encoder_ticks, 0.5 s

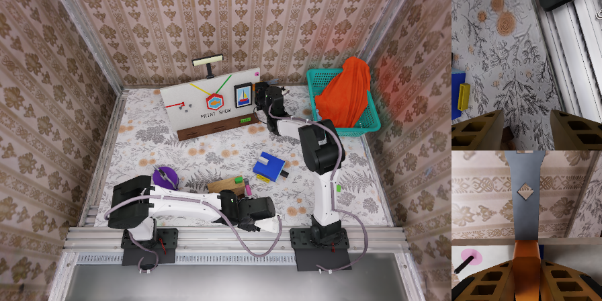R joints 18 124 79 35 5 91, 586 -107 163, 95 25 -20, -19 -4 -98, 18. L joints -88 96 63 -29 -10 28, 64 -89 92, 21 -44 -87, -90 26 -35, 38. Camera -165 4 949, 49 2 -87, 0 -100 -3
2253,3461,2942,2441,2100,3087,18,1048,3145,2769,1716,1929,2362,38

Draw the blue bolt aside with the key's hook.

2227,3458,2940,2432,2077,3078,4,1048,3145,2769,1716,1929,2362,38
